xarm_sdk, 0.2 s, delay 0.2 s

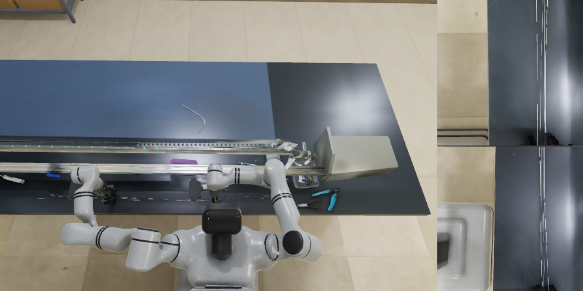R 254 23 9, 1 0 -100, 100 2 1, 8. L 255 502 14, 0 0 -100, 100 -2 0, 20. Camera -95 26 1254, 45 -2 -89, 0 -100 2
right.set_servo_cartesian([253.7, 23.4, 8.8, 179.7, -0.1, 90.9])
right.set_gripper_position(103)
left.set_servo_cartesian([254.7, 501.9, 13.6, 179.9, 0.3, 88.8])
left.set_gripper_position(259)

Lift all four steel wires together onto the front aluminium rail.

right.set_servo_cartesian([253.7, 23.4, 8.8, 179.6, -0.1, 91.0])
right.set_gripper_position(87)
left.set_servo_cartesian([256.4, 502.2, 16.7, 180.0, 0.3, 88.8])
left.set_gripper_position(650)
